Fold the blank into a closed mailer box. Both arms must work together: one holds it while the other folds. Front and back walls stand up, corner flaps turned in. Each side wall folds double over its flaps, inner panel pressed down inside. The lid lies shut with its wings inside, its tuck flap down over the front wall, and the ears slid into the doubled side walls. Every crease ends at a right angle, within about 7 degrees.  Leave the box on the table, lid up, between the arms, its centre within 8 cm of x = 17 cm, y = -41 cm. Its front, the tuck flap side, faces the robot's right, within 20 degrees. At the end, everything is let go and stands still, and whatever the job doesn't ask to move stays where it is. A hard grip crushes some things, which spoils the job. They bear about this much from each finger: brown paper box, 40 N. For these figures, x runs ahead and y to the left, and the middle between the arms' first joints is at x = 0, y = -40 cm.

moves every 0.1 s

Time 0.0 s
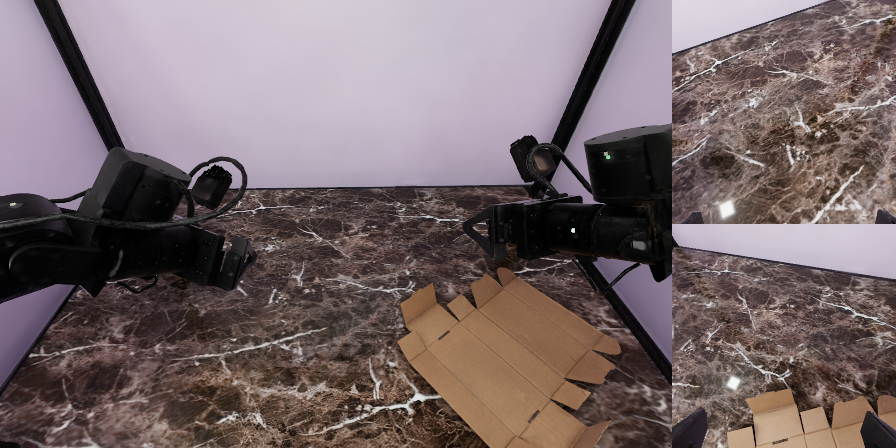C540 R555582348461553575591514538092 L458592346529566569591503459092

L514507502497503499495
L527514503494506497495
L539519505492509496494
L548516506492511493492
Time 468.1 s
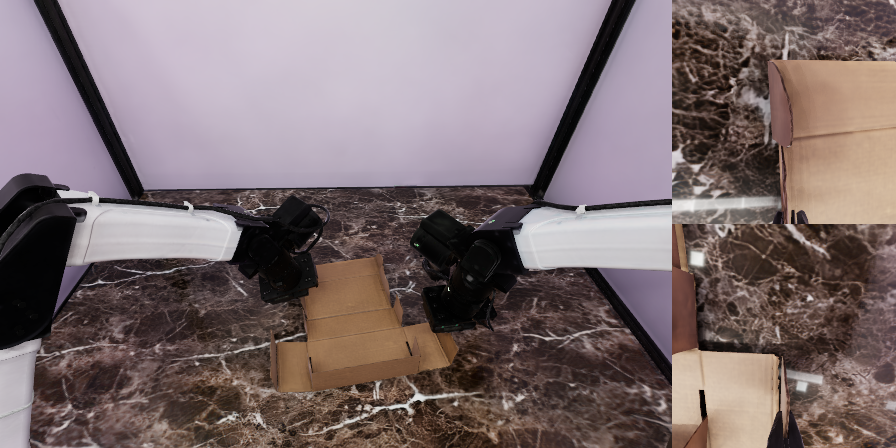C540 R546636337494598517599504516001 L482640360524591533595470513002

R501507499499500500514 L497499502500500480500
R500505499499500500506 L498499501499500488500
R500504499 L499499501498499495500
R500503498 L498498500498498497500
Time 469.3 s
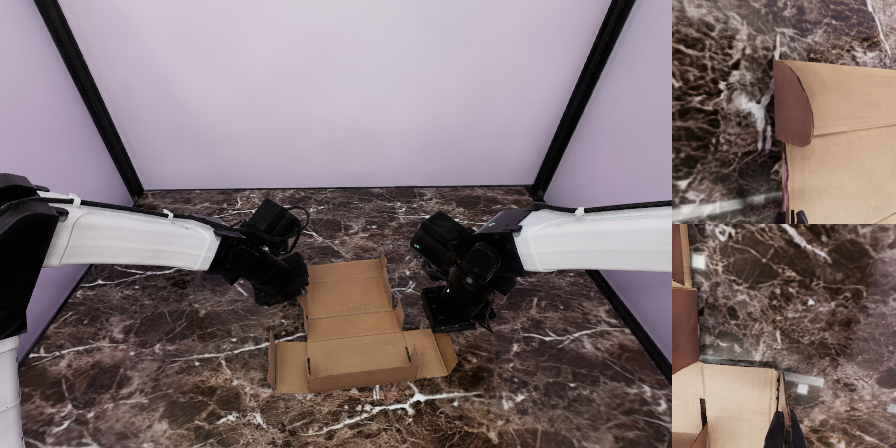C540 R545637338493598518599504516004 L483640361538587533589457511001

R501503497498500499509 L496499499
R501503498498500499509 L497498500
R501502498499500499505 L497498499
L497498500
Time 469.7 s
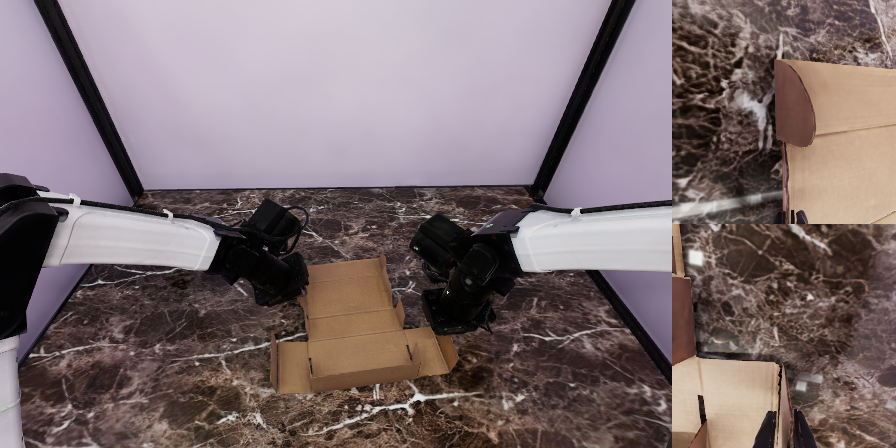C540 R546638337494599516599503516012 L483640361538587533589456513001

L497498500
L497498500
R499488500500500500510 L498498499
R499477501500500500510 L499498500
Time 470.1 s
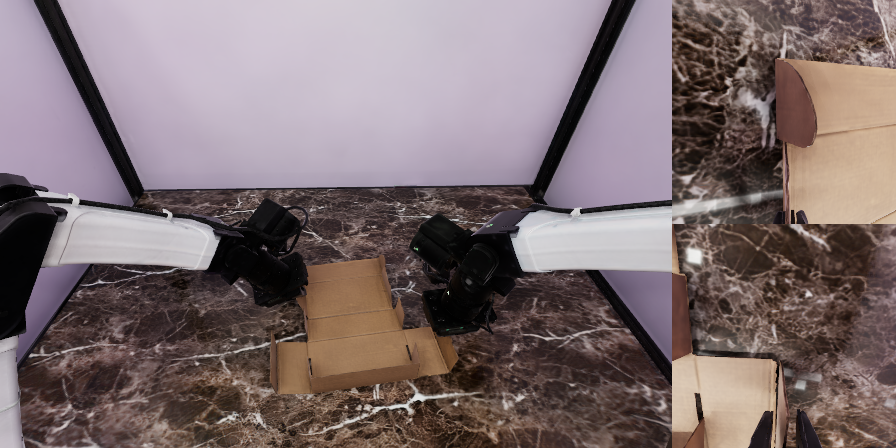C540 R546638337495599515599502516018 L482640361537587532589457513001

R498462502500500501507
R496449504
R497453503503500502500
R485461498504501504495 L500498501
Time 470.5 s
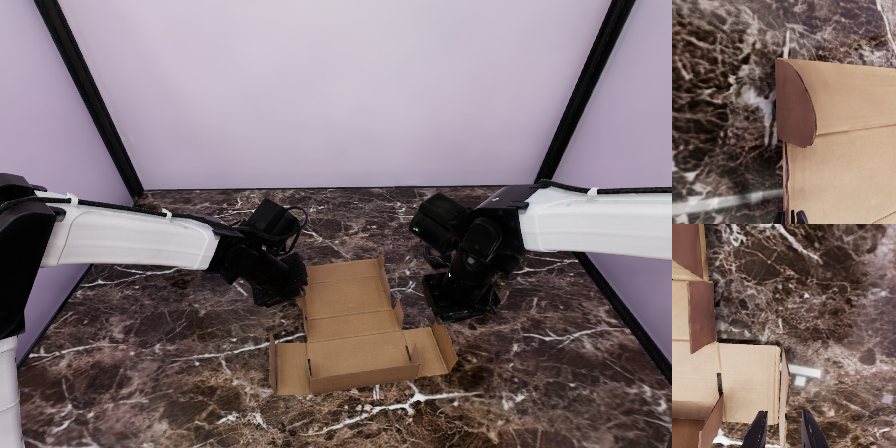C540 R545628338495599515599503516021 L482640360537587532589457514001

R472471495505502505495 L501498502
R460476495507503506492 L501498501
R452483495508502507492 L501498502
R451492497508503506493 L501498502
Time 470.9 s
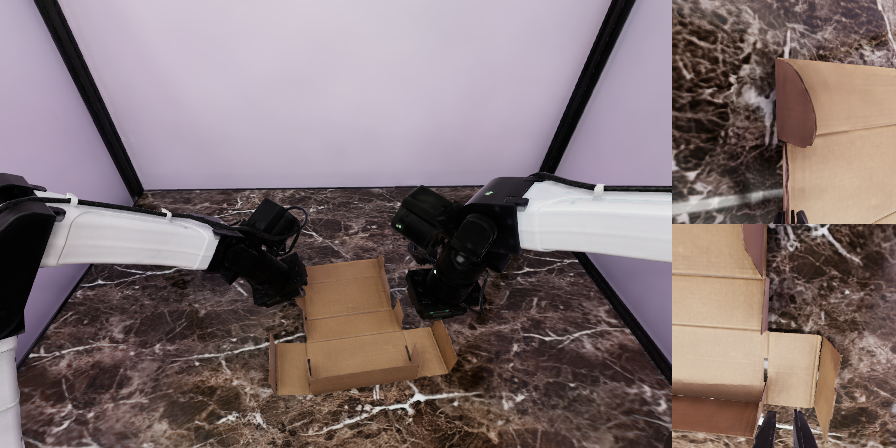C540 R535623334490598518598507517011 L482640360537587532589457514001

R451500500508504506495 L501498502
R462498505508505505495 L501498502
R463501507508504505495 L501498502
R465503509507504505500 L501498502
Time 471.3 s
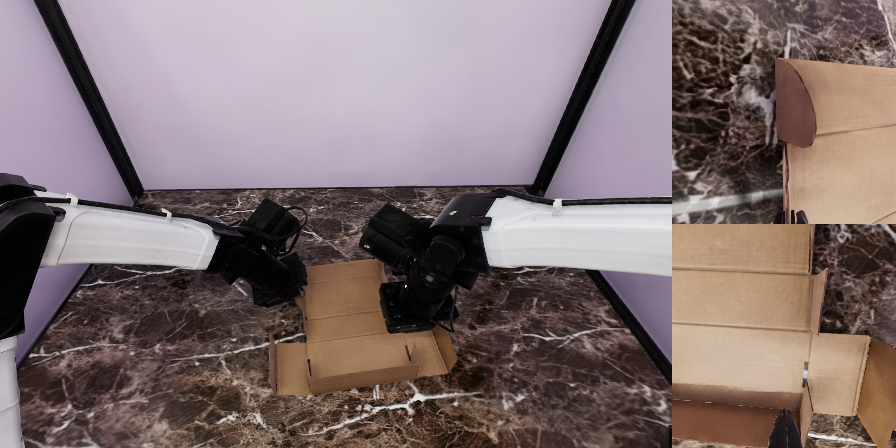C540 R525626332490598520598507516000 L482640360537587532589457514001

R464506508507503504500 L501499502
R465508506506503504500 L501499502
R473502507506502504500
R479500509506503505500
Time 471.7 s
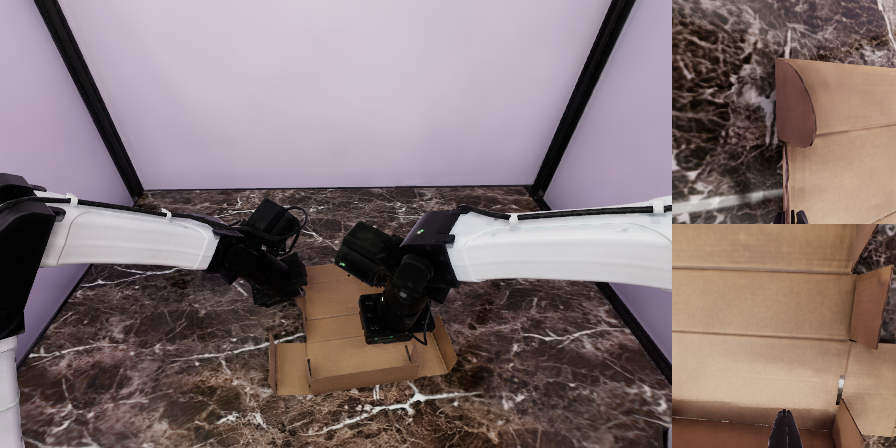C540 R519631331490598520599507515000 L482640360537587532589457514001

R484499510506502505500
R486501510506502504500
R488504508505501503500
R490506507505501502500
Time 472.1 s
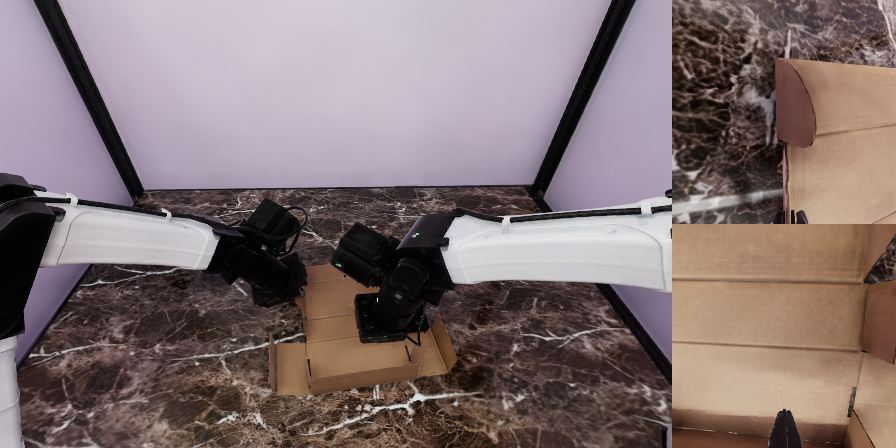C540 R516633332488597522599509514000 L482640360537587532589457514001

R491507505505501502500
R492508504504501502500
R493508503504501502500
R494505504504501501500
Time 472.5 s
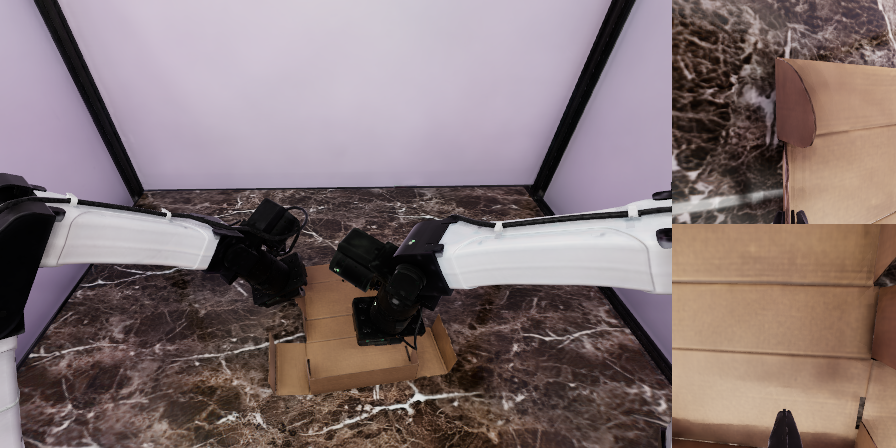C540 R516635332488597522599509514000 L482640360537587532589457513001

R494502504504500501500
R494500504504500501500
R494499503504500501500
R494499503503500501500
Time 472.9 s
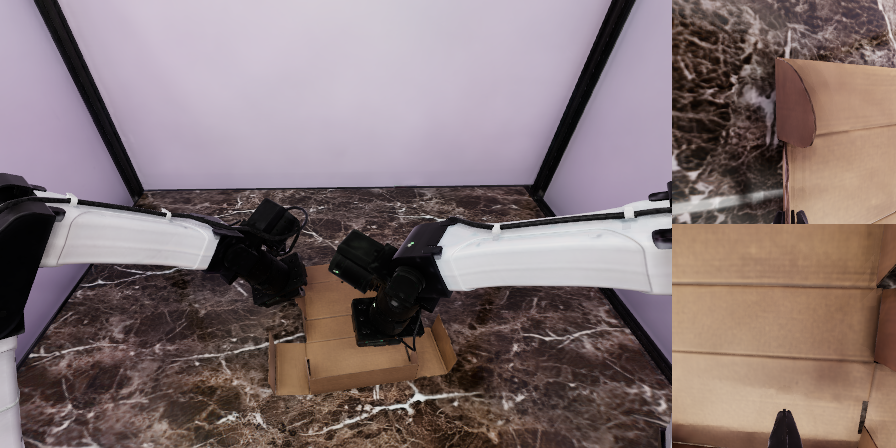C540 R515635333487596523599509514000 L482640360537587532590458513001

R495499502503500501500
R497500503
R499499503
hold
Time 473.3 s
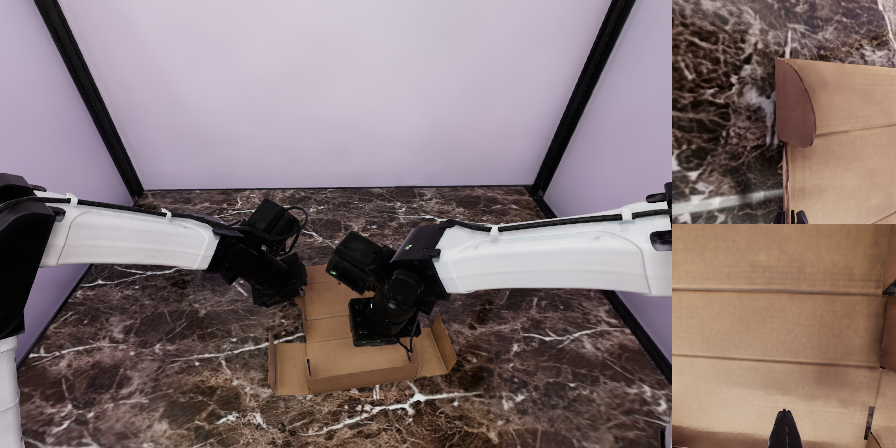C540 R514635333487596526598510515000 L482640360537587532590458513001

hold
hold
hold
R500507496499502500500
R499513494
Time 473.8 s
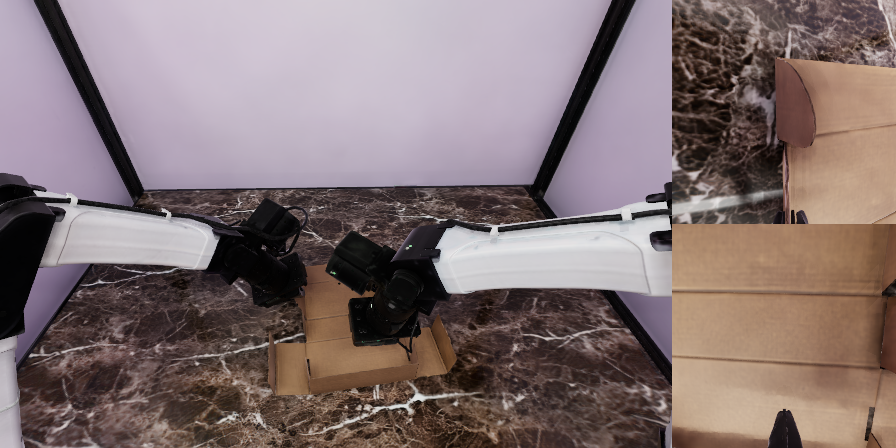C540 R514636333487596526599510514000 L482640360537587532590458513001

R499516493500503500500
R498517495
R498514498
R498509501
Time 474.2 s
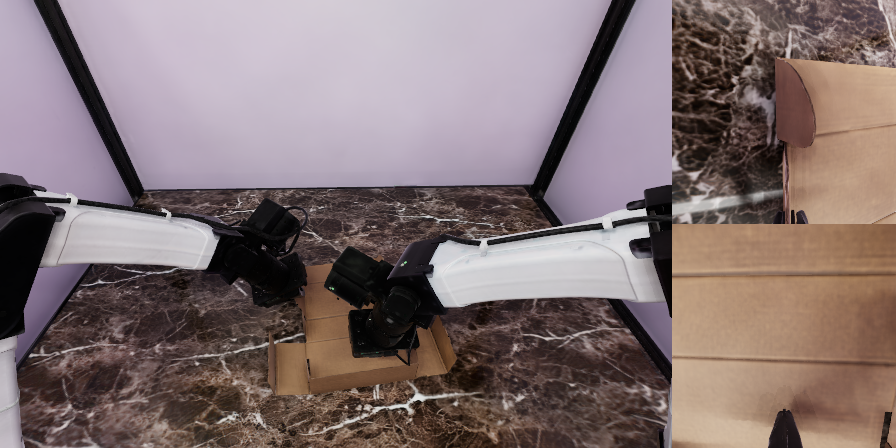C540 R514641331488596526599509512000 L482640360536587532590458513001

R498508501
R498508501
R499509500
R500509500
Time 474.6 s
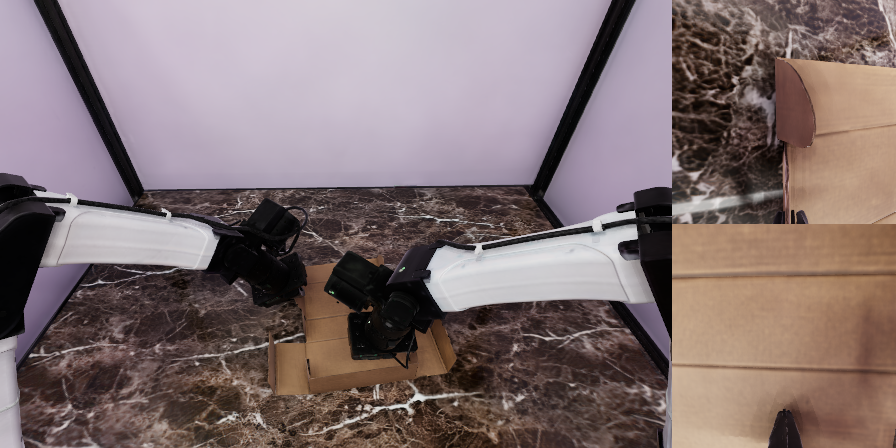C540 R514643332487596526599510511000 L482640360536587532590458513001

R500508500
R500508499
R500508499
R500507499
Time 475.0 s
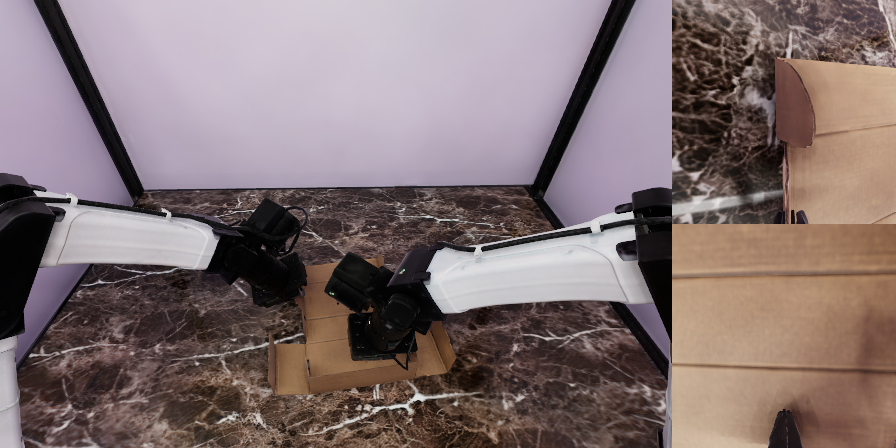C540 R514643332487595527599510511000 L482640360536587532590458513001

R500507499
R500507499
R501507499
R501507499
R501507499
R501507499
R501507499
R501507499
R501507499
R501507499
R501507499
R501507499 L501497500
R501507499 L501495500
R501507499 L501491499
R501507499 L501488498
R501507499 L501485497
R501507499 L501481496
R501507499 L502478494
R501507498 L502475493
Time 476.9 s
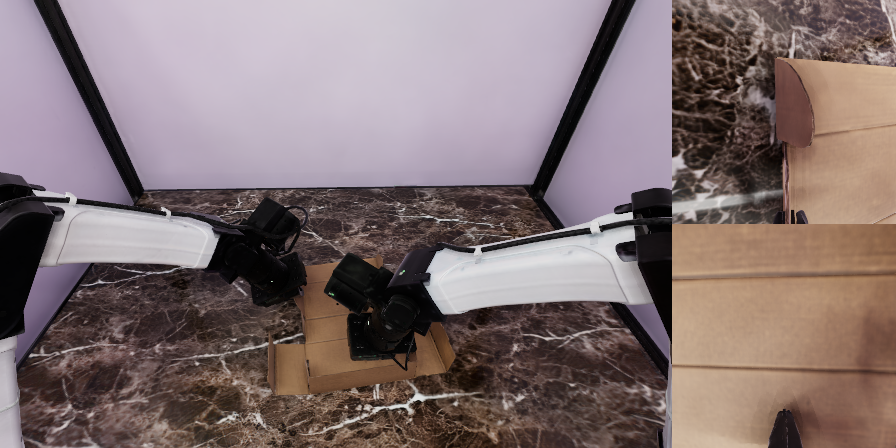C540 R513643332487595528599511512000 L481640360535588532590459514001

R502507498 L503472491
R502507498 L503471490
R503507498 L504474491
R503507497498500498500 L505478492
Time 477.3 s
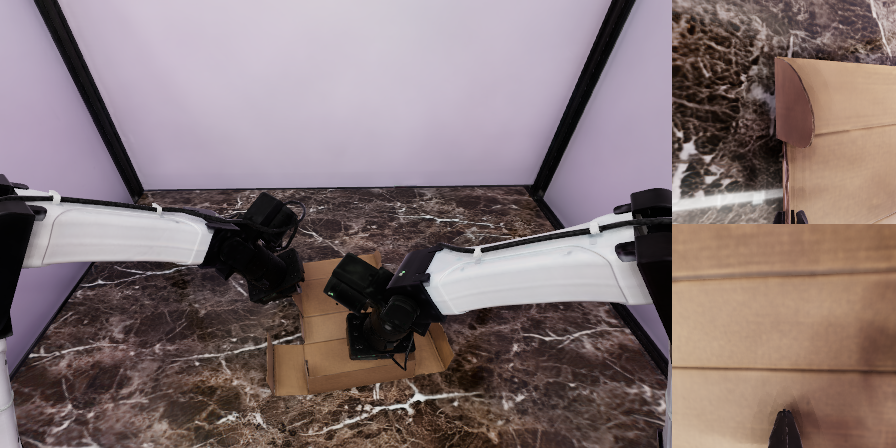C540 R513643332486595528599511512000 L480637360535588532590459515001

R504507497497500498500 L505482493
R504507497497500498500 L505483494
R504507497497499498500 L505483494
R504507497497500498500 L505485494
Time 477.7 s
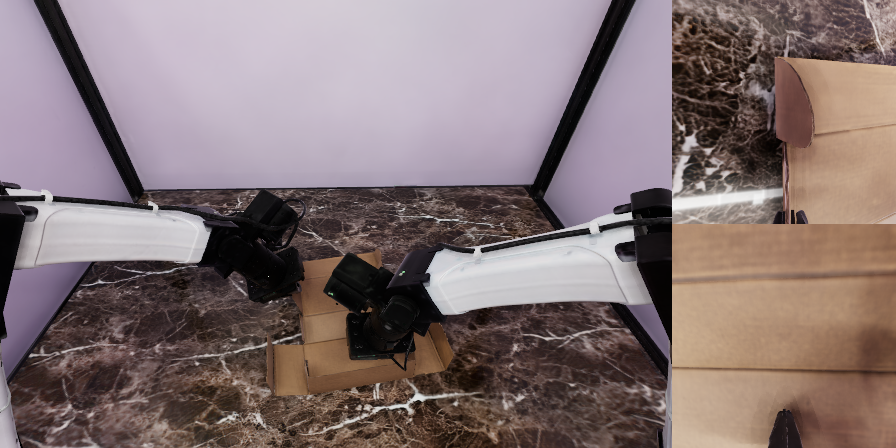C540 R513643332486595528599511512000 L481635359535588532590459515001

R504507497497499498500 L504488496
R504507497497499498500 L504494499
R504507497497500498500 L504498501
R504507497497500498500 L503499503
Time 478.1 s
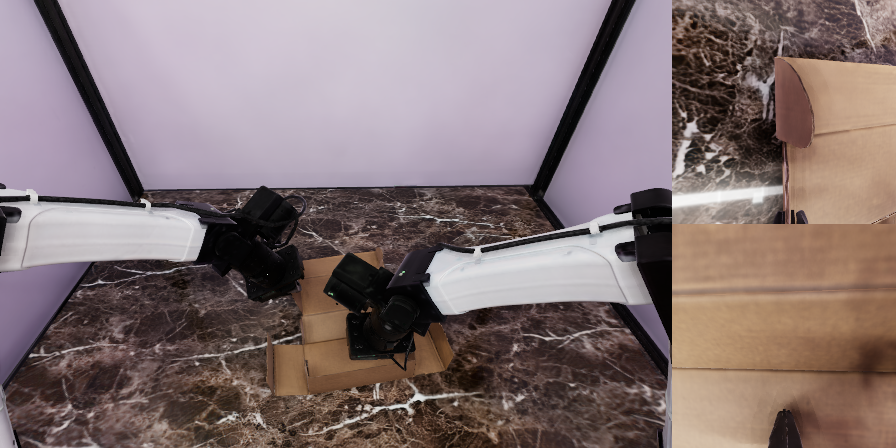C540 R513643332486595528599511512000 L481633357535588532590459515001

R504507497497499498500 L503499503
R504507497497500498500 L503499503
R504507497497500498500 L503499503
R504507497497500498500 L503499503
R504507497497499498500 L503499502
R504507497497499498500 L503499502
R504507497497500498500 L503499502
R504507497497500498500 L503499502
R504507497497499498500 L503497500
R504507497497499498500 L503495497
R504507497497499498500 L504493494
R504507497497500498500 L504490490
R504507497497500498500 L505488487
R504507497497500498500 L505487484
